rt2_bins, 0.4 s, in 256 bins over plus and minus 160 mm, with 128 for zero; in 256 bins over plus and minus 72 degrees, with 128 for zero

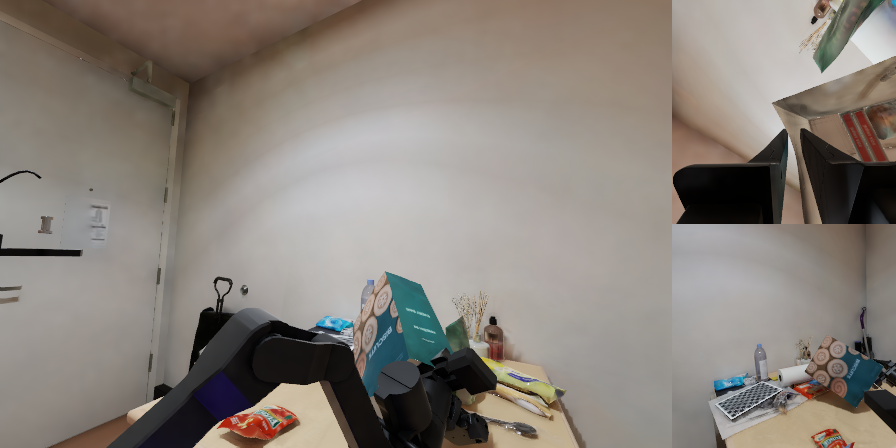R 529 -293 197, 91 -18 37, 37 74 -55, 8. Camera -38 -298 387, 92 37 10, 37 -93 3

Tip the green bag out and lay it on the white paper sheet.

0 128 129 129 128 128 128 255
